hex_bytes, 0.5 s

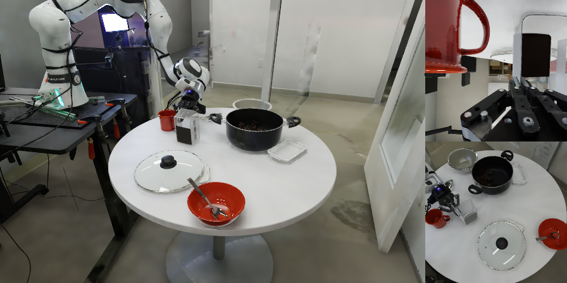R -143 450 1017, -28 37 -88, 95 1 -30, 3. Camera 549, 0 48 88, 100 0 0

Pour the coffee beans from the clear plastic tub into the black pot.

8007FF8047F77F97F6FFF
